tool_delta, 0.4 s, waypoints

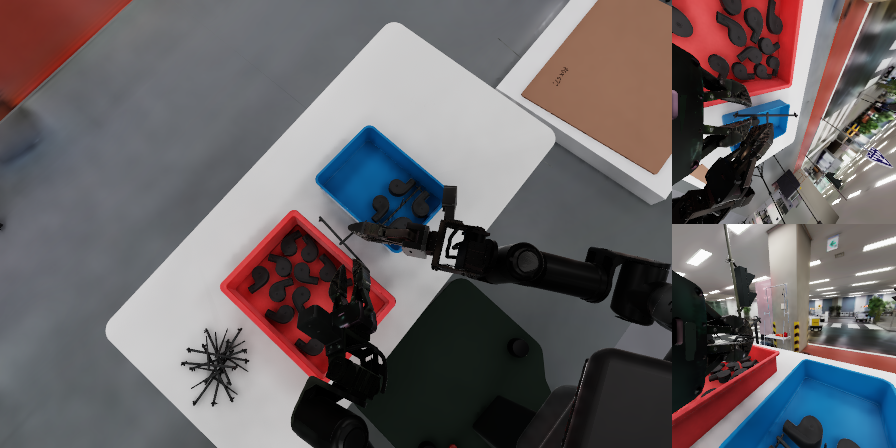R 23 908 202, -93 26 24, 25 96 -7, 4. L 14 908 120, -2 54 84, 76 -54 37, 28. Camera 1098, -2 97 23, 100 2 0

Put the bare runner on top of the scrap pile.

R500500500500500500496 L501507534499499501494
